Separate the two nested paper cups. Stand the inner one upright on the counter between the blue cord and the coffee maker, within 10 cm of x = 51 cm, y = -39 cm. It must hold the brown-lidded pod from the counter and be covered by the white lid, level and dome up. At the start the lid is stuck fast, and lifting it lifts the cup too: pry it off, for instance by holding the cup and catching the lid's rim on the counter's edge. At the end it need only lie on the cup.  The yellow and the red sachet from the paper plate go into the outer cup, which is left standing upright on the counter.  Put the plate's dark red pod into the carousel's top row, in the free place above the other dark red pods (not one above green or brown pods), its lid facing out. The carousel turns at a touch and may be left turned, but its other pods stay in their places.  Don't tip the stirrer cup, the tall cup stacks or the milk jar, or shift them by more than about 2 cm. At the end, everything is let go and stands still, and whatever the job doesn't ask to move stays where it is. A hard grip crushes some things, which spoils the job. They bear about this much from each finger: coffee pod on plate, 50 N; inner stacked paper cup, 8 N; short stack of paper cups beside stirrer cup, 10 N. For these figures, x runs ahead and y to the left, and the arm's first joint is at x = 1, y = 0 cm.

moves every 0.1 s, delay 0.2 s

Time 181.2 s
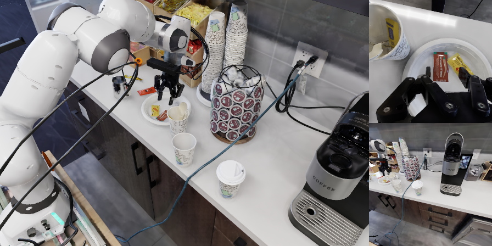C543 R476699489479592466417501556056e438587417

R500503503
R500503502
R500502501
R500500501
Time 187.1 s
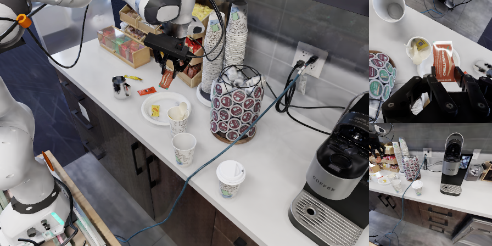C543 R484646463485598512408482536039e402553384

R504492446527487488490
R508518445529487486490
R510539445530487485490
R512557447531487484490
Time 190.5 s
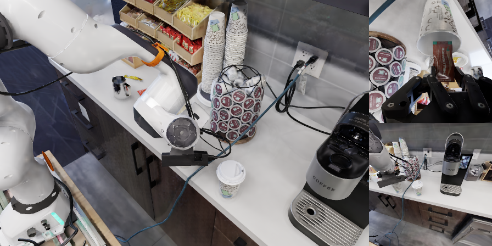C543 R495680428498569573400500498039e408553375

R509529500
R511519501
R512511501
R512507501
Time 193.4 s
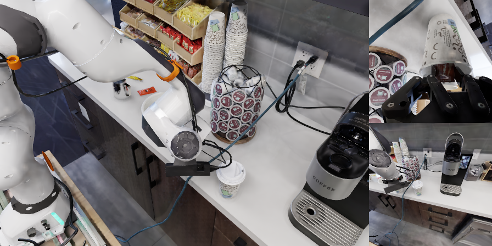C543 R497692428498570571400500498043e418557378

R499500500500500500489
R499500500500500500491
hold
hold
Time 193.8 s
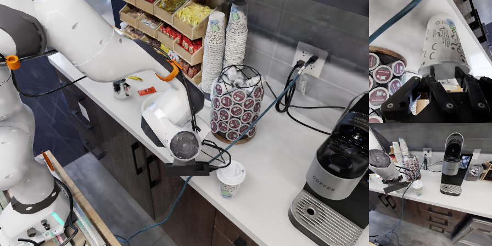C543 R497692428498570571400500498042e418556378

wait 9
R501486500
R501472500
R496459508496500500500
R489452517492499501500
R478450537482499501500
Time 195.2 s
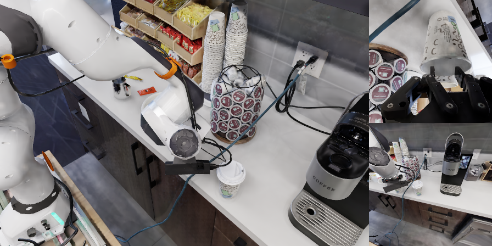C543 R498688428499570571400501498042e415556377

R470451552474500500500
R465455564469500499516
R464457568467501498516
R467471565467502497513
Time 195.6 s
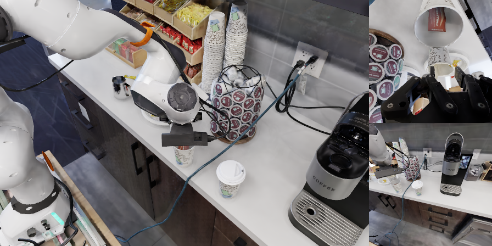C543 R493674439497581558400499496044e402552377

R474482563467502497500
R480499562469502498500
R483513562470502500500
R486531563471503501500
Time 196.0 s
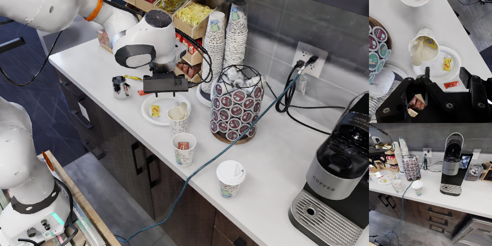C543 R479663460500596528400501495058e392551379

R489543565471503502500
R490555567471503502500
R490562570471503502500
R492566570471503502500
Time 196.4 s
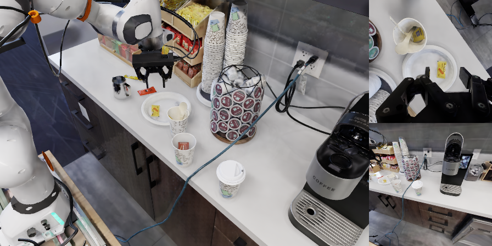C543 R470669476503600498400503495058e403555390

R493568569471504501500
R501568554479504501500
R508569539486504500500
R515550521492504499500
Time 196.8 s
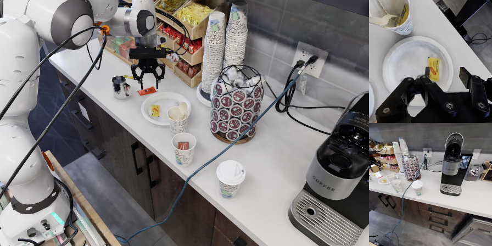C543 R461685494502596470400500494058e422569411

R518529508495504499500
R517510503496503498500
R515500501497503498500
R512499501497502498500
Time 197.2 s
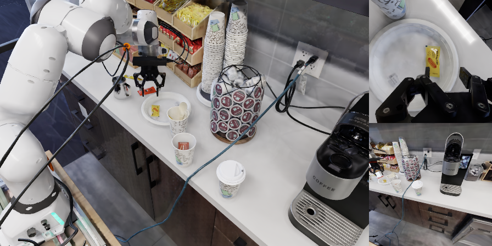C543 R461700501500593464400498496058e428584423

R510502499497502498500
R507505499498501498500
R504507500
R502505500
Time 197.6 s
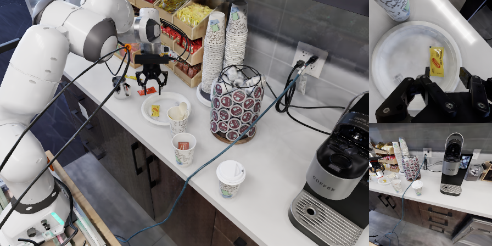C543 R463698501500593462400499497058e429585424

R501502500
hold
R500498500
R499498500
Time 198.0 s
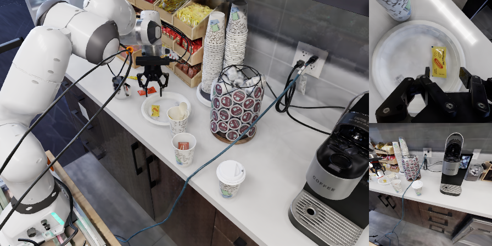C543 R464700501501592461400500497058e429586425

R499498499
R499499499
R499499499
R499499499
R499511498
R500523497500499500500
R500535497
R500545498
R501542500
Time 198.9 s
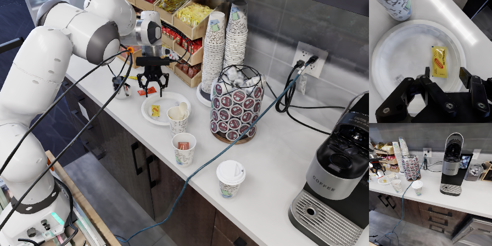C543 R464702501501592461400500497058e430587426

R501534501
R502524502
R502517503
R503514503
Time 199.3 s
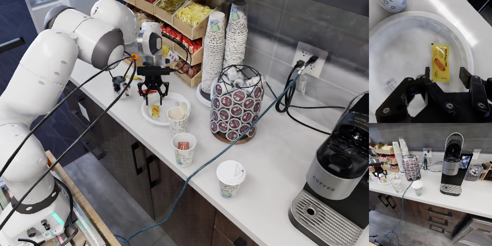C543 R463713500500592460400499497058e432592428

R503513503
R503512503
R503510503
R503508503
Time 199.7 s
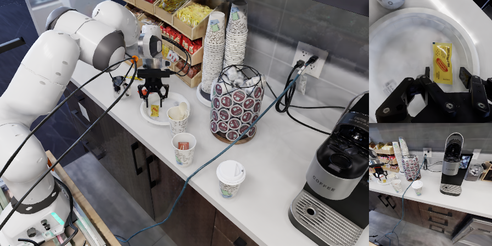C543 R463715500500592460400499496058e432593428

R503507503
R503507504
R502506502
R501504501
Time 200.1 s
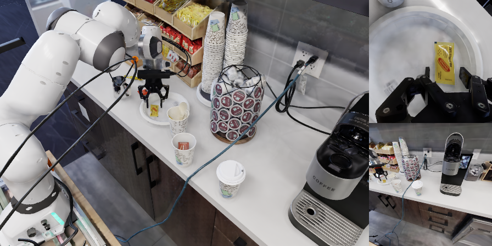C543 R464716500501592460400499496058e432594428

R500502500
hold
hold
R500501500500500500462
R500501500500500500462
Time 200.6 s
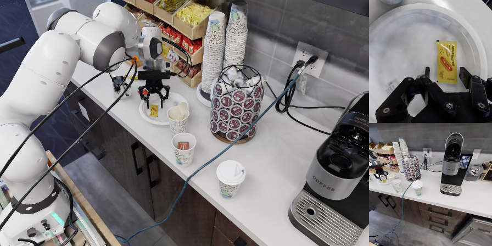C543 R464717500501592461400500496058e432594429

R500502500500500500465
R500503498500500501475
R501504497500500501484
R502504497500500501484
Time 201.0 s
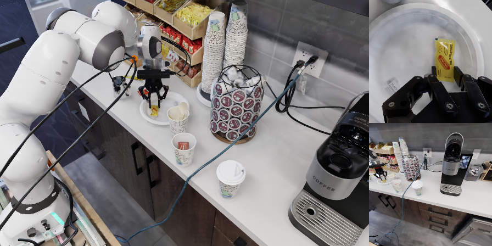C543 R464716501502592461400500496036e432594429

R502504497500500501485
R502504497
R502504497
R502504497
R502504497
R502491497
R502478497
R501458493501500501490
R500440488502500501490
R495431468509500502490
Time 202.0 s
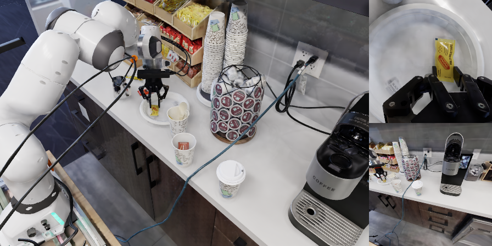C543 R464715502502592462400501496035e431592428

R490443464509500503490
R487445445515499504490
R484446430520498504490
R482443417524498503490
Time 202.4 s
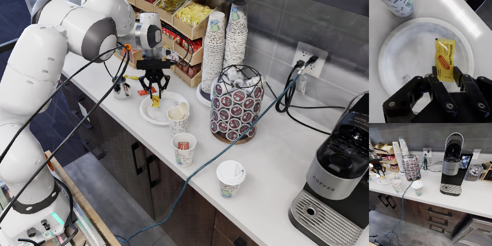C543 R466700500503596470400502498035e428580419

R485440407525499501490
R485444399525499499490
R490455398524498498490
R499460404525498497490
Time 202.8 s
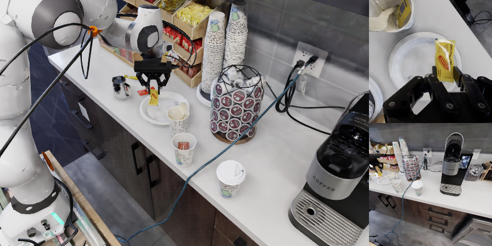C543 R466684486497600498400497499035e416561398

R515465412527499496490
R526467420529499496490
R537474429530498497490
R543480437530497497490
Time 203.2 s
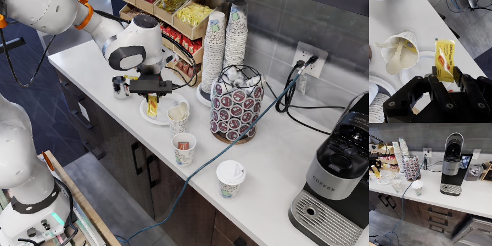C543 R470673459497597525400497500035e392551380

R549485445531496498490
R552487450531496499490
R546495463527495499490
R543503475523495499490
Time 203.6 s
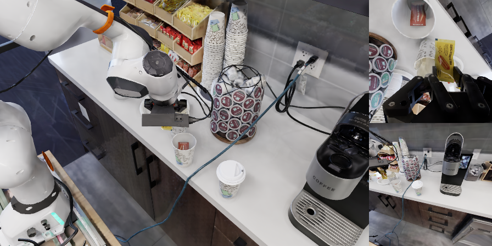C543 R485668436500585553400499502035e389551371

R529504493515495499490
R518502505509494499490
R510496513506494499490
R506491515505495498490
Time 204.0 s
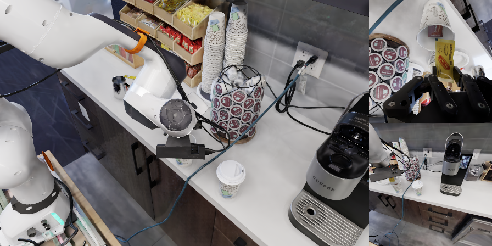C543 R495671424501573568400499502035e398551370

R504488514505496498490
R503488513505496498490
R502491510504497498490
R502495506502498499490
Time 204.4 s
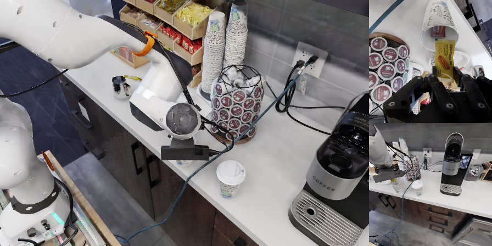C543 R496671426499572569400499500035e401552371

R501499502
hold
R500501498
hold
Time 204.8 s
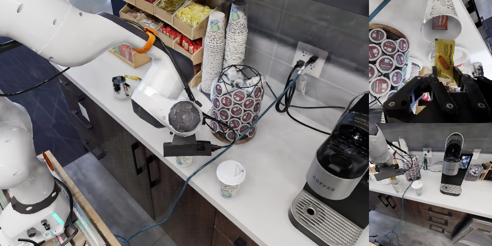C543 R497669428498570571400500498035e401552372

hold
hold
hold
hold
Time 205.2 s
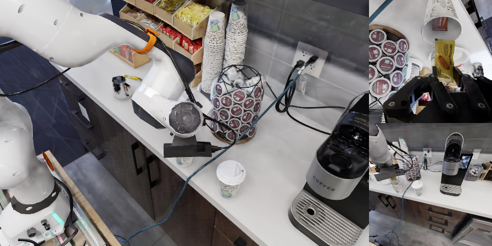C543 R497669428498570571400500498035e402552372

R499512500
R500524499
R500537499
R500546498
R501548497
R501547497
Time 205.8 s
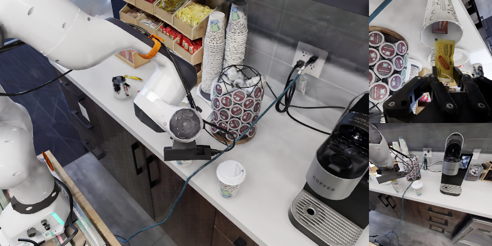C543 R497674428498569572400500497035e405553373

R502541497
R504536498
R505524498
R505514498
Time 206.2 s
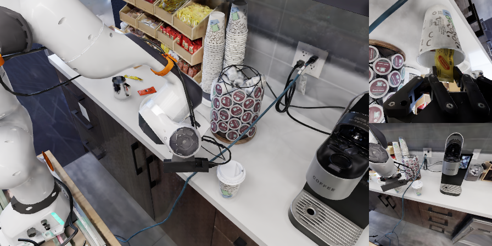C543 R495687428497569573400499497035e414555377

R505507498
R505503499
R504502498
R503503498
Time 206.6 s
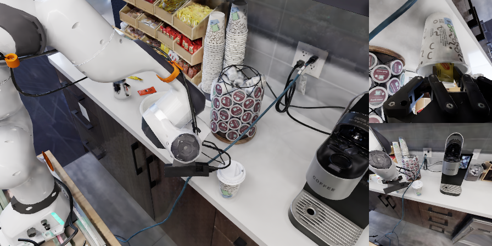C543 R496691428497569572400499497035e418557379

R501503499
R500502499
hold
R498501500
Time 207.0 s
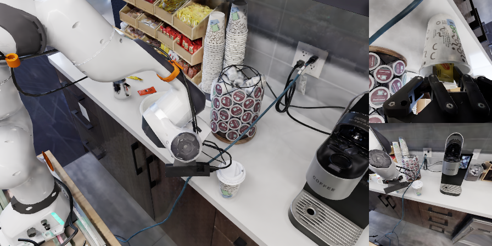C543 R497691427498570571400500498035e418557379

R498501500
R498501500
hold
hold
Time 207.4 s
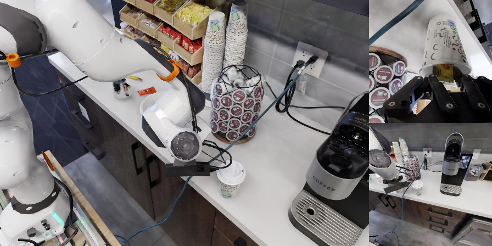C543 R497692427498570571400500498035e418557379

hold
hold
R499499499500500500514
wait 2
R500499500500500500496
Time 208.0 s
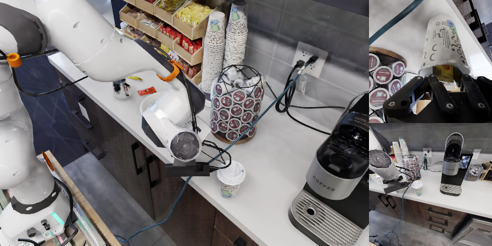C543 R497692427498570571400500498039e418557379

R499499500500500500489
R499499500500500500492
hold
hold
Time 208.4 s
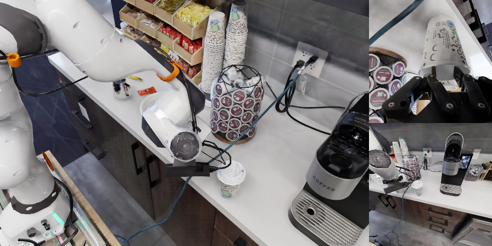C543 R497692427498570571400500498038e418557379

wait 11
R500487500
R500474500
R500462502497500500500
R498455503494500501500
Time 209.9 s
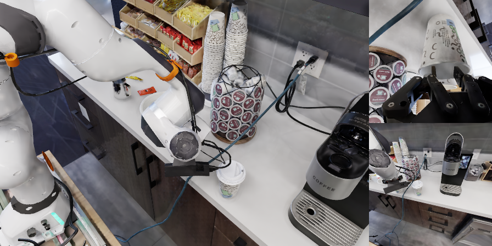C543 R497691427499570571400501498038e416556378

R496452510485500501540
R495453515476500501540
R495454521470501500540
R496455524468501499538
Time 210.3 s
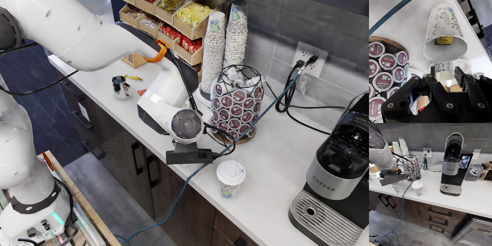C543 R498679428498576565400500497046e407553375

R500455524467502498529
R503457521467503499520
R505472513477503500512
R506486506486503502500
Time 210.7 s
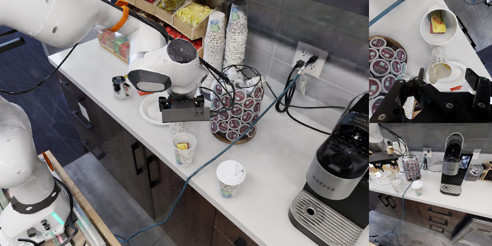C543 R495664435499593537400501495081e396551373

R507499497493503503500
R506504493495502503500
R506505494496502503500
R505505496496502503500
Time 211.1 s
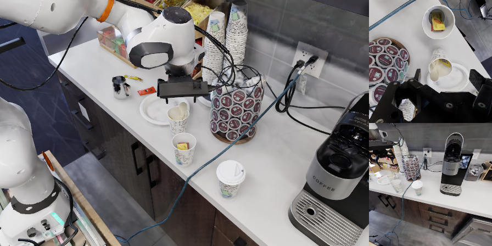C543 R495658439502597525400503496088e394551374

R505504498497501503500
R505502501
R503501502
R501500502
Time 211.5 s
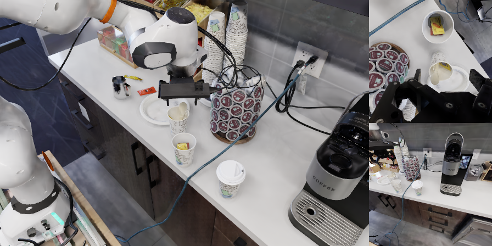C543 R496659437500598522400500497088e395551375

hold
hold
R499499499
R499499499
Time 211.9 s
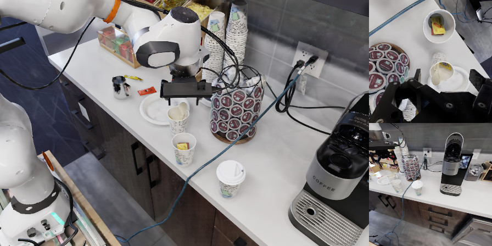C543 R497659438499598521400499497088e397551376

R499499499
R499499499
R498499499
R498499499
R498499499
R498499499
R498499499
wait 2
R499501499
R499502499
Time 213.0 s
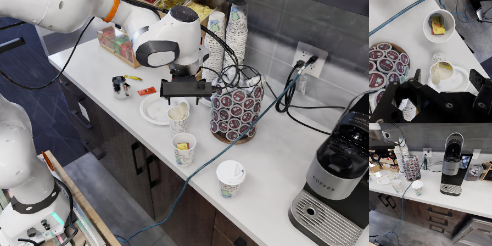C543 R497659438499598521400499497088e396551376

R499502499
hold
hold
hold
hold
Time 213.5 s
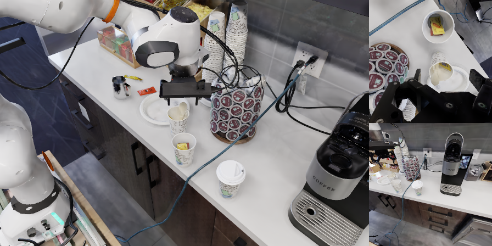C543 R496659437498598521400499497088e396551376

hold
hold
hold
hold
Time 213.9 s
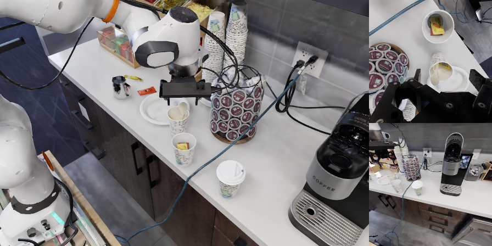C543 R496659437499598521400499497088e396551376

hold
hold
hold
hold
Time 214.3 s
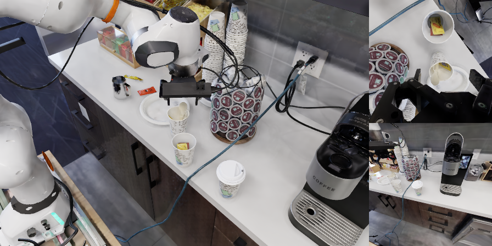C543 R496659437499598521400499497088e396551376

hold
hold
hold
hold
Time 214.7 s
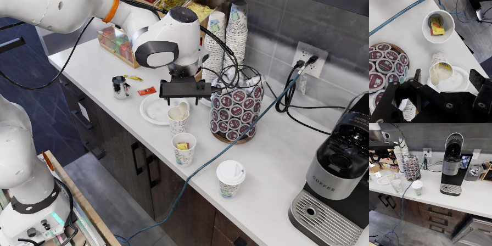C543 R496659437499598521400499497088e396551376

done
